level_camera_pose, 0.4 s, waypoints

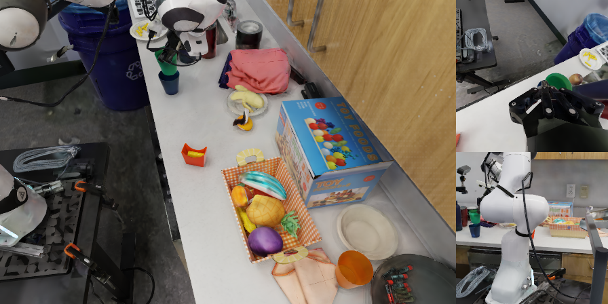R -226 618 898, -58 77 27, 20 -19 96, 3. Camera 800, 0 78 62, 100 0 0
R444654474442577527520481596003

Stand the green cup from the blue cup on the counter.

R457664435440575527522483596000
